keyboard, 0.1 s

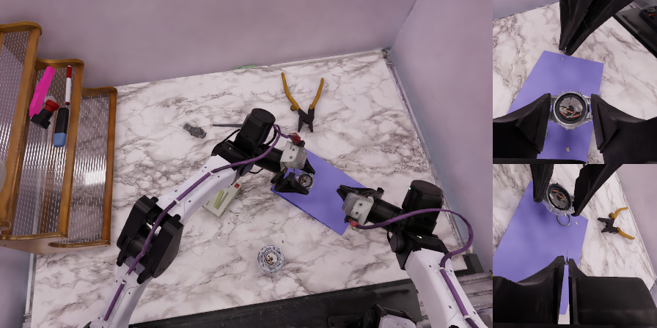R 225 777 257, -74 34 57, 30 -60 74, 5. L 143 781 284, 92 22 -33, -34 -1 -94, 50. Camera 891, -1 92 39, 100 1 0

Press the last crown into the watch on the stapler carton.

R> a1 r1 x5 L> d3 x42
